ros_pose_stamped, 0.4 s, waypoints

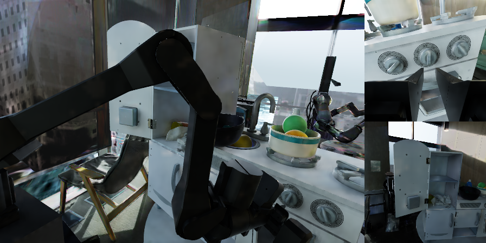R 384 -357 396, 88 -43 -20, -46 -87 -18, 20. Camera -73 -353 674, 85 47 -24, 50 -86 6
pose: {position: {x: 0.3844, y: -0.3568, z: 0.3959}, orientation: {x: 0.735, y: -0.241, z: 0.628, w: 0.086}}
gripper: {position: 0.0197}

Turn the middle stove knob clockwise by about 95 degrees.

pose: {position: {x: 0.4040, y: -0.3708, z: 0.4038}, orientation: {x: 0.718, y: -0.236, z: 0.649, w: 0.088}}
gripper: {position: 0.0200}
